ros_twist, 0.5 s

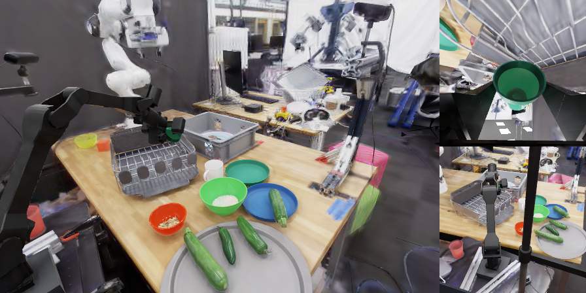R 575 218 177, 69 24 -68, -41 91 -9, 69. Camera 124 -537 511, 62 65 -44, 70 -71 -6

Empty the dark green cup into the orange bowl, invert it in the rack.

twist: {linear: {x: -0.004, y: 0.165, z: -0.048}, angular: {x: -0.03, y: 0.06, z: 0.13}}
gripper: {position: 0.065}
